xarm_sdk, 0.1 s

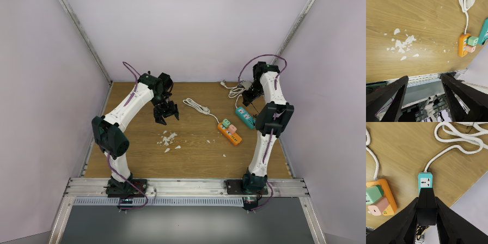R 461 -361 135, 10 0 -100, 55 -83 5, 26. L 280 79 203, -15 -35 -93, 24 -92 31, 61. Camera -114 17 849, 51 0 -86, 1 -100 0
right.set_servo_cartesian([461.5, -361.3, 135.2, 177.0, -4.8, 34.0])
right.set_gripper_position(255)
left.set_servo_cartesian([279.9, 78.8, 203.3, 161.7, 13.0, 10.3])
left.set_gripper_position(601)

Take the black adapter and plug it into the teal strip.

right.set_servo_cartesian([461.4, -361.3, 128.9, 180.0, -5.2, 31.4])
right.set_gripper_position(92)
left.set_servo_cartesian([279.9, 78.8, 203.3, 161.8, 13.0, 10.2])
left.set_gripper_position(603)
